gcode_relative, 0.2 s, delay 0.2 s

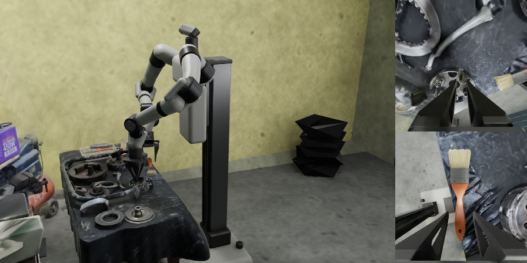R 268 56 21, 7 41 -91, 98 -18 0, 50. L 372 236 38, 1 -1 -100, -65 -76 0, 20. Base. Camera 682 1803 816, -33 -88 -34, -94 35 0

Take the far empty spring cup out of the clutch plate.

T1 G91 G1 X0.0 Y0.0 Z0.0 A0.0 B0.0 C0.0 S50.1
T2 G91 G1 X0.0 Y1.0 Z-5.0 A0.1 B-0.1 C0.0 S14.8
